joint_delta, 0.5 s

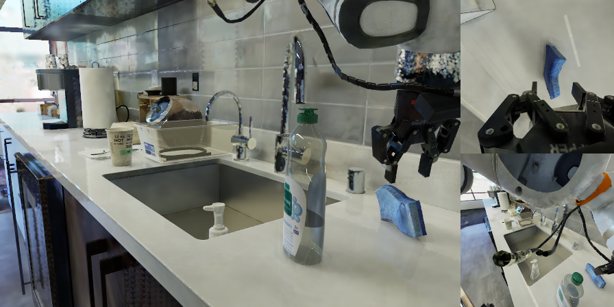R joints -36 31 -17 -91 31 126 -108, 509 -511 274, 30 8 -95, -63 76 -13, 60. Camera -181 -563 431, 85 49 -19, 50 -86 0

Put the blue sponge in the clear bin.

R501553521498519557493459
